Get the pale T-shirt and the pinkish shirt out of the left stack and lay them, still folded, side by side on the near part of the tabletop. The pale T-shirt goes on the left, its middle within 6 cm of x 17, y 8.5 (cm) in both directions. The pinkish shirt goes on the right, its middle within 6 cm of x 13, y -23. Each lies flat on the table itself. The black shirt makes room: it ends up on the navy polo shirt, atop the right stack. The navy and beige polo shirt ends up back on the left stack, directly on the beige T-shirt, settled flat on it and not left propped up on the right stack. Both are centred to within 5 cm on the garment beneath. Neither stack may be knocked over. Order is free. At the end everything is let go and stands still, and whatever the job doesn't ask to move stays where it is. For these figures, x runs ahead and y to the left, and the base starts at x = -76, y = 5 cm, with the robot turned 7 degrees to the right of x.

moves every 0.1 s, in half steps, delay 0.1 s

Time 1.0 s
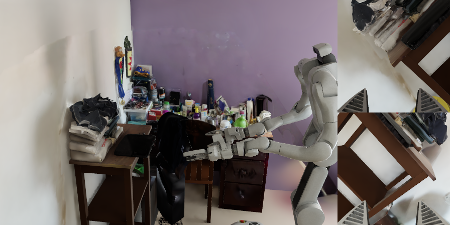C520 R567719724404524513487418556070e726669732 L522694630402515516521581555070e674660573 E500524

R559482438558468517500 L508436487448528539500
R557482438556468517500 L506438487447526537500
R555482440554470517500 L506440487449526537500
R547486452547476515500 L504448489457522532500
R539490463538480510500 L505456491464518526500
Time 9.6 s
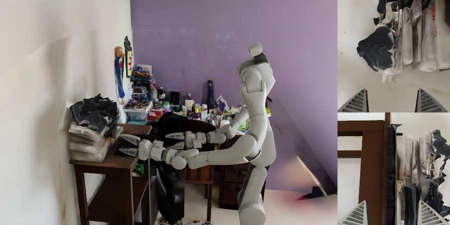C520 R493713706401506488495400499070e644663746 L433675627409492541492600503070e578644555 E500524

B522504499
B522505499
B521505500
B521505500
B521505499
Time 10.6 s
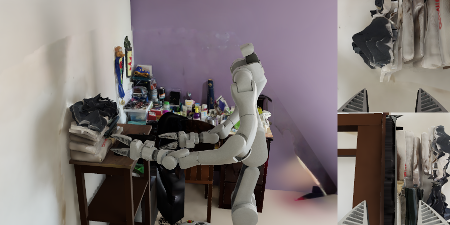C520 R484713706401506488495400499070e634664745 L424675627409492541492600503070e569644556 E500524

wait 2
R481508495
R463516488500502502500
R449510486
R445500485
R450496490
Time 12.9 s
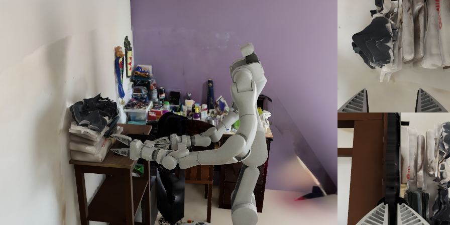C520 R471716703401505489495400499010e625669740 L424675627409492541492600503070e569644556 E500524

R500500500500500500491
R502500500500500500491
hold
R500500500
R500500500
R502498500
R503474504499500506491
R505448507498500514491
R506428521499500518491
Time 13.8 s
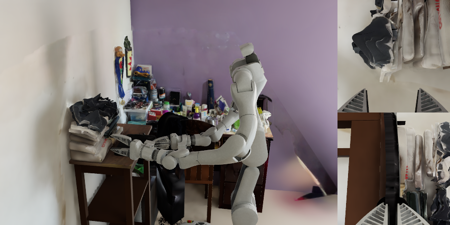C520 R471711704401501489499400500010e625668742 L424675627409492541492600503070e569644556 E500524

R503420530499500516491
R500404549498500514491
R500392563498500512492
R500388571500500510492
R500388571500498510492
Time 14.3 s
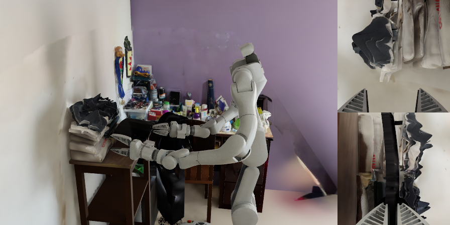C520 R470687717401489490511401501009e628663752 L424675627409492541492600503070e569644556 E500524

R498386571500498510492
R495388570500498510492
R475396567500498512492
R454402564500498514492
R418420556500498510492
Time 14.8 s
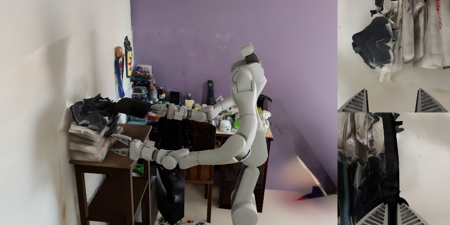C520 R464661736403480490520402503009e625657764 L424675627409492541492600503070e569644556 E500524

R391438549
R370462538
R362476525
R367484518
R375480517
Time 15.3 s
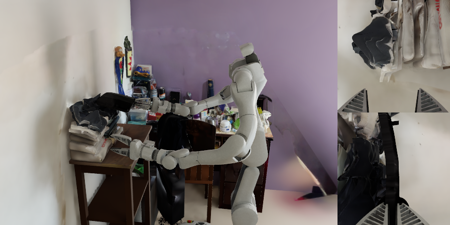C520 R434657744403479489521402502009e604660764 L424675627409492541492600503070e569644556 E500524

R405488512
R426496508
R460514503
R480526501
R494530499
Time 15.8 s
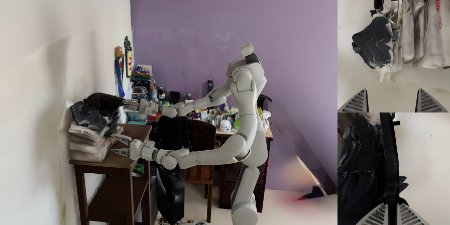C520 R419663746403478489522402503009e587662758 L424675627409492541492600503070e569644556 E500524

R498528498
R500512498
hold
R500496498
R500496498
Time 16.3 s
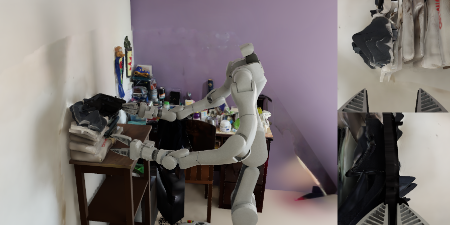C520 R419667746403478490522403503009e585663755 L424675627409492541492600503070e569644556 E500524

R502496498
R502496498
hold
hold
hold
R502498502500500500540
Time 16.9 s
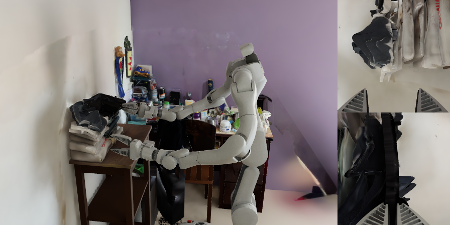C520 R419666746403477489523403503014e585663755 L424675627409492541492600503070e569644556 E500524

R504498501500500500540
R509502503500500500540
R511504506500502500540
R534508511500502500534
R557510513500502500518
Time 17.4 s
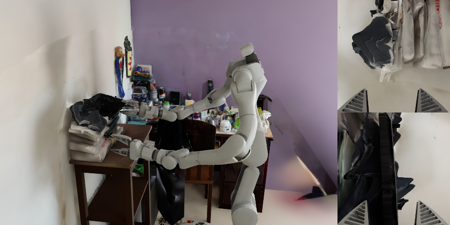C520 R422665745403476489524403503080e589663756 L424675627409492541492600503070e569644556 E500524

R577518501500500498505
R585522490
R558518444501498496500
R524512403501496496500
R502502378499494496500
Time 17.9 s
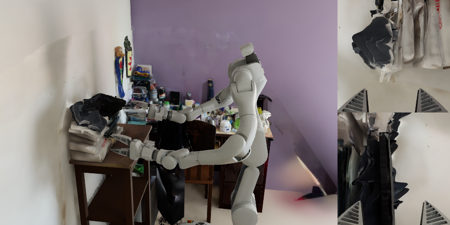C520 R436668734403478487522403502084e600665757 L424675627409492541492600503070e569644556 E500524

R493498375499496496500
R487490374500496498500
R485488377498496498500
R485488377498494498500
R485488375500494498500
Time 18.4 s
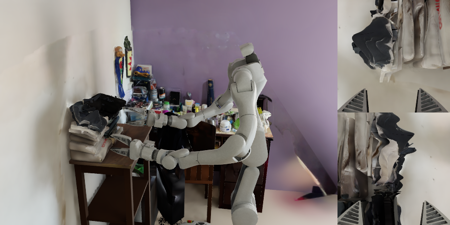C520 R435668701404481481519402503084e596669745 L424675627409492541492600503070e569644556 E500524

R476490382499496496500
R469488388499496496500
R452488417
R438490446
R442492471
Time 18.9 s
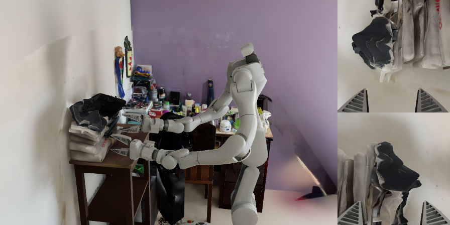C520 R426668677404483477516401503084e587670732 L424675627409492541492600503070e569644556 E500524

R456490481
R476494492
R491496495
hold
hold
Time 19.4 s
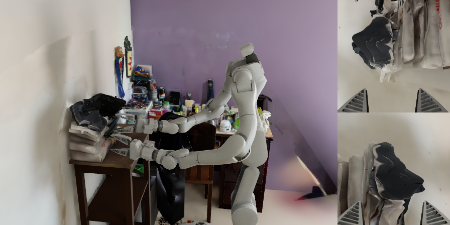C520 R420667674404483478517402503084e580669727 L424675627409492541492600503070e569644556 E500524

hold
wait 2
R480508491
R463516484498498500500
R457506483
R461498486
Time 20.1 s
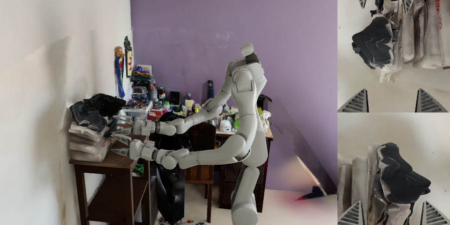C520 R415670672404483477517401504084e576667724 L424675627409492541492600503070e569644556 E500524

R470492491
R479490493
R489482496
R495476497
R498472500499502504500
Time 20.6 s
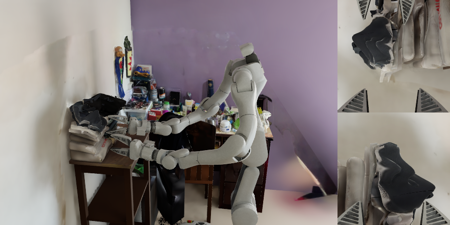C520 R410667670404482477517402505084e571665721 L424675627409492541492600503070e569644556 E500524

R497472505499502508500
R496468503498502512500
R494466501497502517500
R489468498495500519500
R486472498497500517500
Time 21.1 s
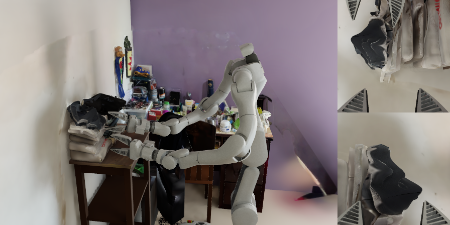C520 R410660670407471478528404507084e568663718 L424675627409492541492600503070e569644556 E500524

R479478497497500509500
R475480496
R474478500
R474474502
R480478503503502491500
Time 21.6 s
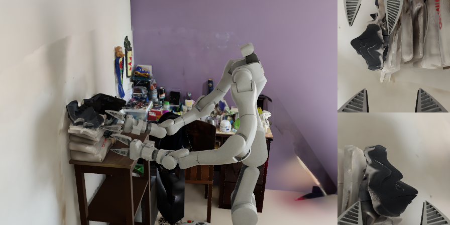C520 R404657668408468478531405508085e563660715 L424675627409492541492600503070e569644556 E500524

R487484504507502479500
R491490510509502468500
R493494509510502462500
R497492509506502477500
R499490508
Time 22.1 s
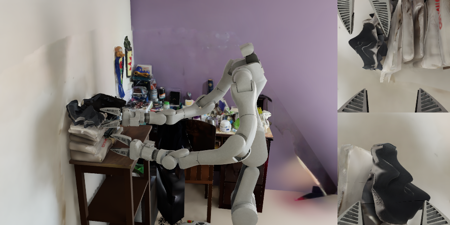C520 R402655667403493476506400503085e564661721 L424675627409492541492600503070e569644556 E500524

R499496508
R499496508
R499496508
R499498506
R499498506
R499498504
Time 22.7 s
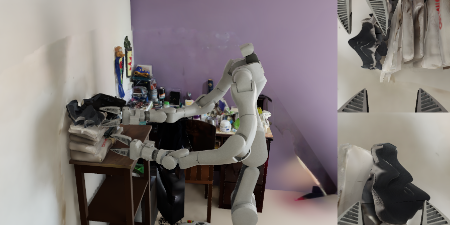C520 R402655667403493477506400503085e563661722 L424675627409492541492600503070e569644556 E500524

R499498504
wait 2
R500500502500500502460
R500502502500500502460
R500502500500500500460
R502506498500500500460
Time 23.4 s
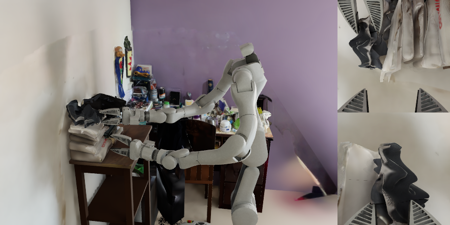C520 R401655668403493477507400502045e563661722 L424675627409492541492600503070e569644556 E500524

R502506498500500500460
R502504498500500500460
R514484498501500508460
R524464500502500514490
R535448504505502519490
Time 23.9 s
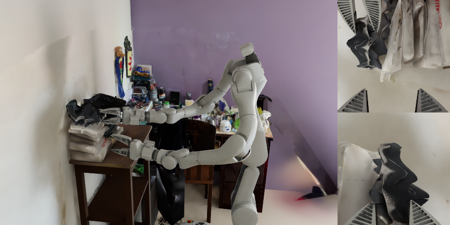C520 R403652668403488477512401501045e565662724 L424675627409492541492600503070e569644556 E500524

R540440508506502525490
R538432524509502517490
R536430545511506504490
R530440584508506501490
R527460615
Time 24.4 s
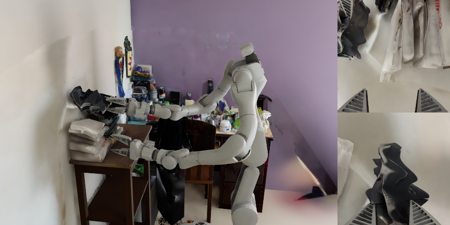C520 R411634678404479480523403492045e570663734 L424675627409492541492600503070e569644556 E500524

R525490628
R527506623
R524512622 L483504521503492504500
R524512618 L468510542503484508500
R522512598 L453506557506478511500
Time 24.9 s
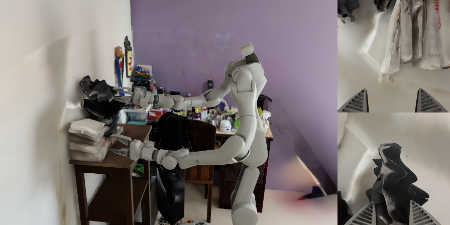C520 R415632712404479481523403492045e578662753 L422678631407490537491600503070e567648561 E500524

R519512580 L443500558506474513500
R515510554 L451496549506480511500
R511508539 L463492535503486508500
R509508515 L480494515501492504500
R506506501 L493494507
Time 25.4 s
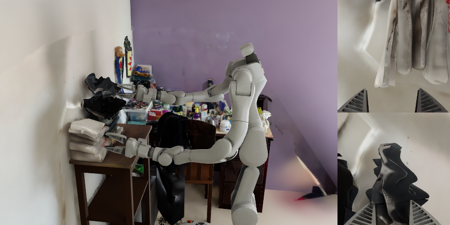C520 R418633727404479481523403491045e584658763 L412679642404483522483599504070e559659578 E500524

R505504493
R503500493
R503500493
R503500495
hold
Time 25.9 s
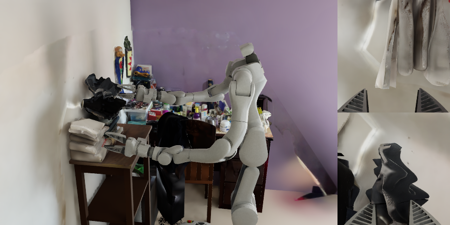C520 R418633727404479480523403491045e584658763 L412679642404483522483598504070e558660579 E500524

hold
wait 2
L482496503
L464494506
L447486513
L440484516502498500500
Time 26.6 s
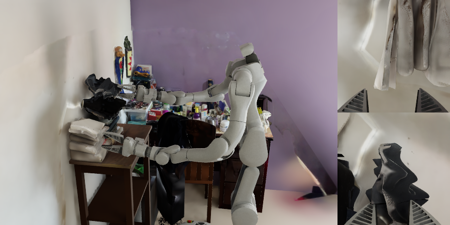C520 R418633726404479480523403492045e584658763 L405678643404482522483598503070e553659583 E500524

L441484514
L445486513
L457490511
L469490509
L485494505
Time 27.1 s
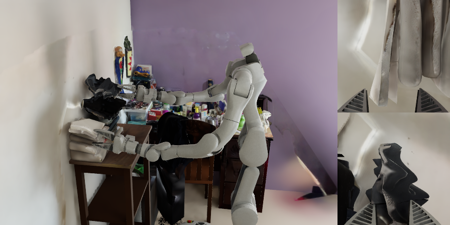C520 R418633726404479480523403492045e584658763 L395675645404482521483598503070e545657588 E500524

L494498503
hold
hold
hold
hold
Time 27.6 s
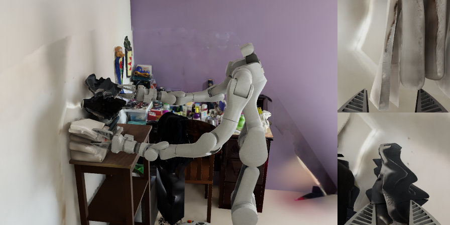C520 R418633726404479480523403492045e584658763 L394675646404482521483598503070e544656588 E500524

hold
L500496500500502500460
L500492500500500500460
L500488498500500500460
L502486498500500500474
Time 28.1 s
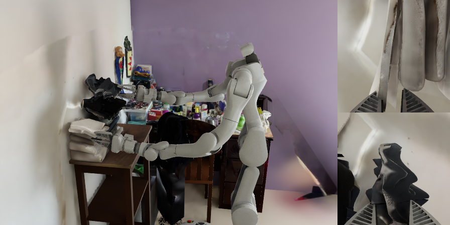C520 R418633726404479480523403492045e584658763 L394674646404483522483598504023e544656588 E500524

L501488496500500500478
L501488496500498500479
L507476495504500499479
L515464493510500500490
L536456494514502498490
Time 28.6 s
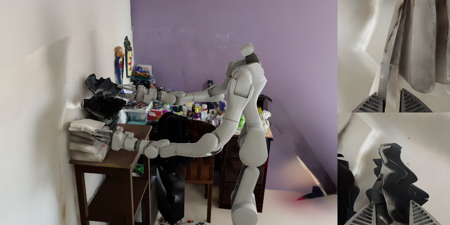C520 R418633726404479480523403492045e584658763 L395669646404482522483598507022e548657585 E500524

L552454497517504493490
L587478502512508490490
L615506507506510487490
L634526510503512483490
L637528509503514483490
